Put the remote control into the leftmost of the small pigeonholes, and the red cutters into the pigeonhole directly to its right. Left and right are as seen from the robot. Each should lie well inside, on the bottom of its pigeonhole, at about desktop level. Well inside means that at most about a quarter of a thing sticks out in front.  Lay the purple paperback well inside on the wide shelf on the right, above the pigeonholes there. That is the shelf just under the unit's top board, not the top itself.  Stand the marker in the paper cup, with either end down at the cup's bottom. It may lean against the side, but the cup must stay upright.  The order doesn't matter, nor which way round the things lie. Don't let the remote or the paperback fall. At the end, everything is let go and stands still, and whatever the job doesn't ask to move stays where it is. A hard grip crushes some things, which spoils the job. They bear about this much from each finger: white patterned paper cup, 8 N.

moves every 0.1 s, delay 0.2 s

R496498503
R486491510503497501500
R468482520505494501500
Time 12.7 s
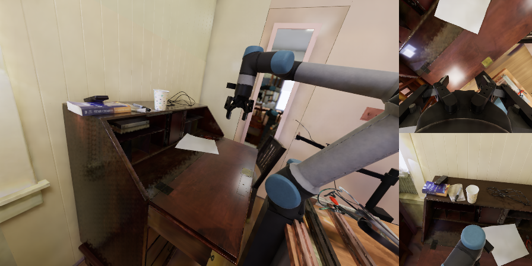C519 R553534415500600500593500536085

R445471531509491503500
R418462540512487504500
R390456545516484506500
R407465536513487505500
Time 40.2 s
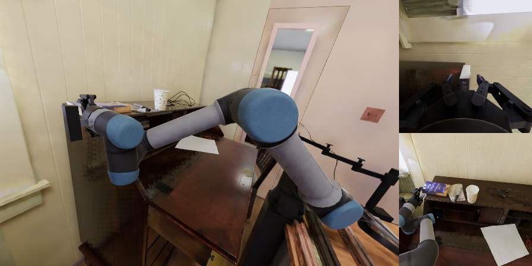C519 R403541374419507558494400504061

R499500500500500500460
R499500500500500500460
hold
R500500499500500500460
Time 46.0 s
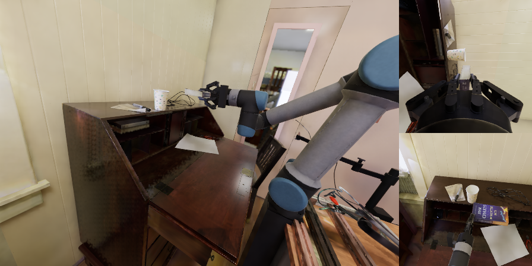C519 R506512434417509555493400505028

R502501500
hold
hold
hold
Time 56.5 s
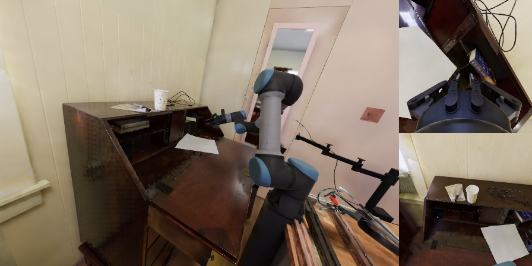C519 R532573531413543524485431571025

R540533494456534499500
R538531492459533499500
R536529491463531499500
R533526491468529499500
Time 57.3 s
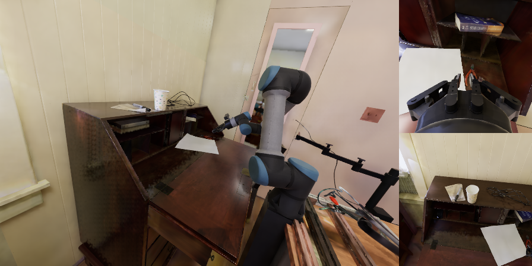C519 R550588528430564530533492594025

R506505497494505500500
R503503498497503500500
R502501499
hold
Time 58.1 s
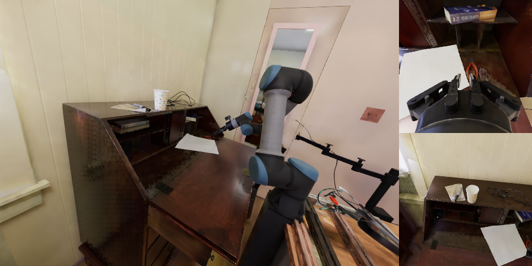C519 R553590527432567530541500591025

R495504502
R491507505
R487511508
R484514510
R483515511500501500500
R483515510
R483515511
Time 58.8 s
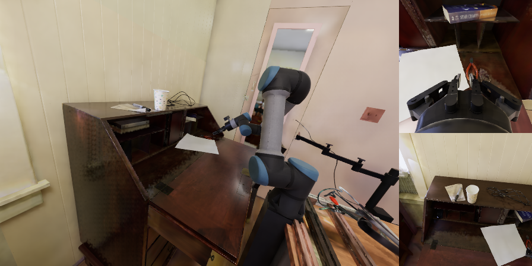C519 R551591529432567531541500591025

R482516511
R482516511
R481517511500501500500
R481517511
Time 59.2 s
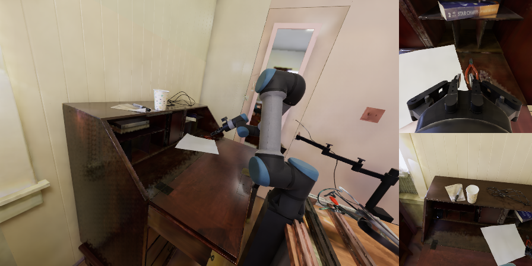C519 R547595532433567531542500591025

R482516510
R486518508
R490519505
R493519503
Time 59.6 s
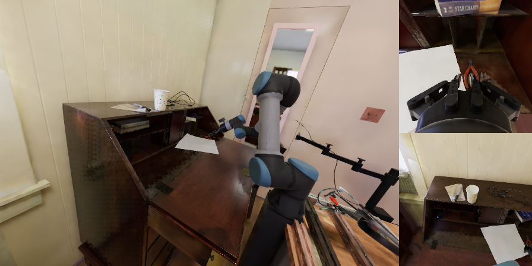C519 R543598534433567532543500590025

R496518502
R497515501
R497513500
R497510500
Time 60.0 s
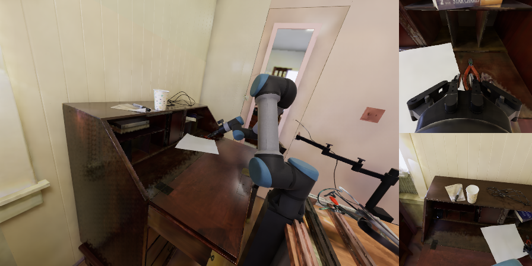C519 R542602535433567532543500590025

R497508500
R497506500
R498505500
R498504500500500500475
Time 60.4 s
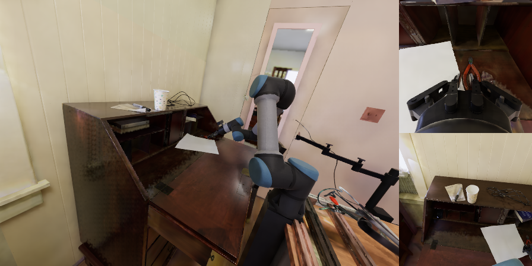C519 R542604535433567532543500590025

R498504500500500500475
R498503500500500500475
R498502500
R499501500500500500491
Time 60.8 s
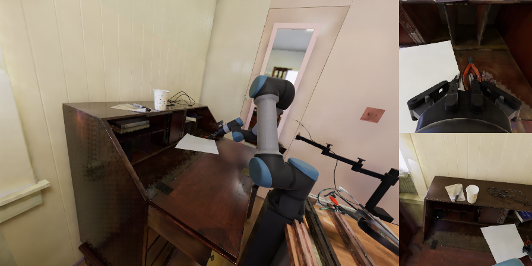C519 R542604535433567532543500590009

R499501499499500500491
R500501499499500500491
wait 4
R500494499
R500486499
R496474480
R492463462
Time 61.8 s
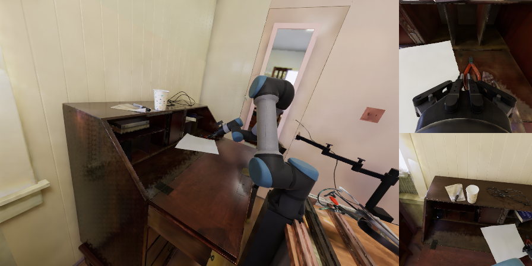C519 R541604535433567532543500590009

R489454445
R486450433
R485448427
R488459442
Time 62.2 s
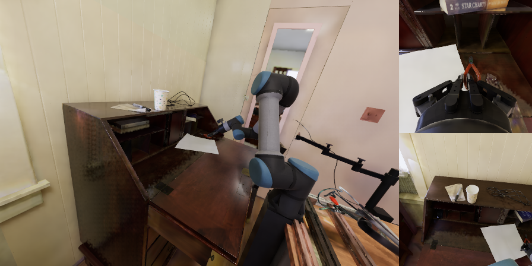C519 R539598528433567532543501590009

R488459440
R492470457
R495478470
R497486482
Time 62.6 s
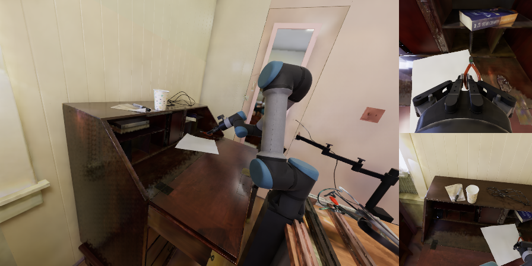C519 R536587513433567532543501590009

R499492490
R500495495
R500496497
R500497498
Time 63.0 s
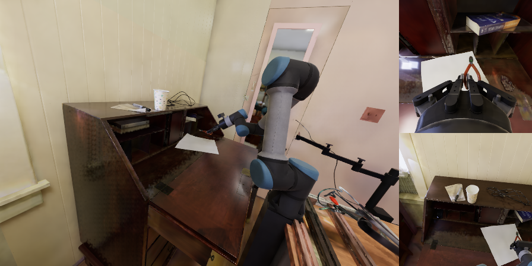C519 R535584508433567532543501590009

R500497499
hold
hold
hold
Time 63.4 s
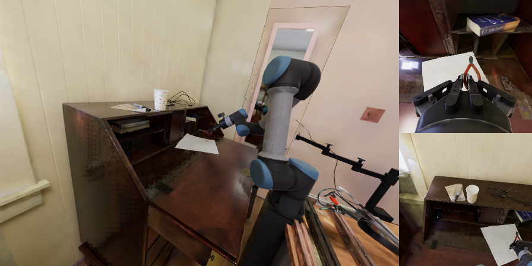C519 R535583507433567532543500590009

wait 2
R496502497
R483504487500499499491
R465508471499498497491
R444512450498497496491
R425516427498497494491
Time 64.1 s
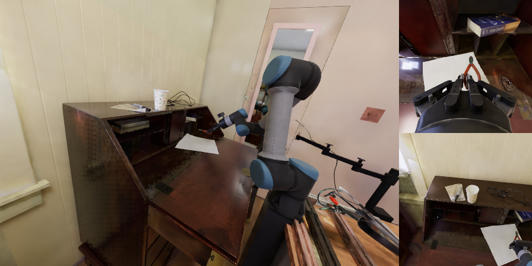C519 R534583506433567532543500590009

R411518404498497494491
R428515419498498495491
R424514404499498496491
R424512389500498497491
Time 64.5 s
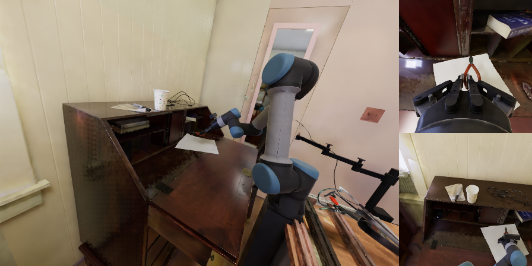C519 R517585491435570529541500591009

R441510409
R439509392
R443506380501499500491
R456505402
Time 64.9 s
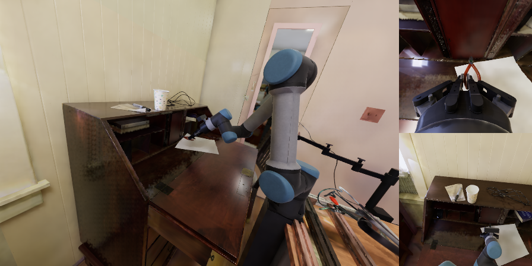C519 R499588468437572528539499592009

R459503390501499502491
R466501385501499504491
R471499380501499505491
R478497383501500506491
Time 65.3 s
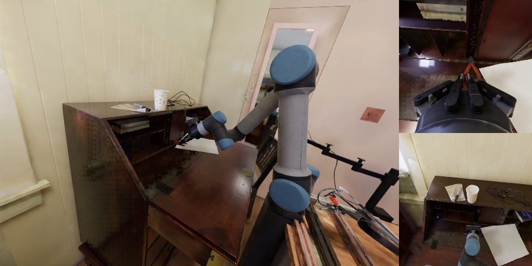C519 R487588442436572528538498592009

R485497398500500506491
R491497422500500505491
R496499449500500503491
R498500470
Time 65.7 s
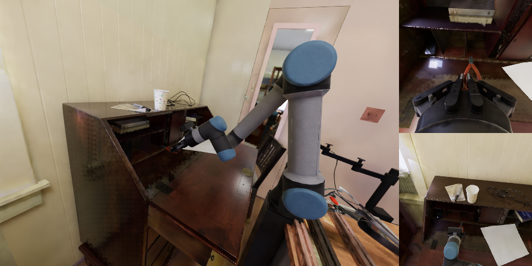C519 R480587412432568528538499592009

R500502485
R500502493
R500502497
R500503499
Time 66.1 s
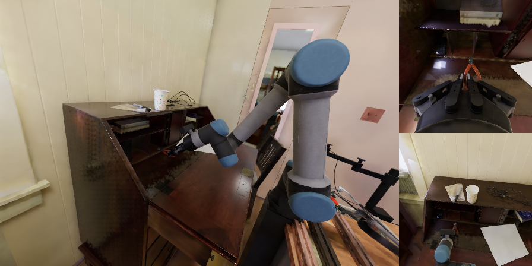C519 R480587405431567529538500592009

R500503500
R500502500
hold
hold
